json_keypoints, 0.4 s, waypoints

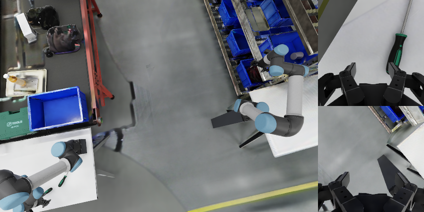R 324 -848 432, 0 -2 -100, -64 -76 2, 85. L -387 1136 81, -8 -3 -100, 79 61 -8, 62. Camera -89 52 1650, 21 -4 -98, -19 -98 0
{"right": {"points": [323.6, -845.6, 552.4, 357.5, -808.1, 431.5, 289.8, -888.3, 433.3]}, "left": {"points": [-377.0, 1139.3, 201.0, -354.6, 1161.0, 78.1, -419.1, 1110.8, 84.8]}}

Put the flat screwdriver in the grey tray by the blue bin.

{"right": {"points": [323.6, -845.6, 552.3, 357.4, -808.1, 431.5, 289.8, -888.3, 433.2]}, "left": {"points": [-352.1, 1185.4, 174.7, -315.5, 1202.1, 54.5, -389.2, 1165.9, 55.0]}}
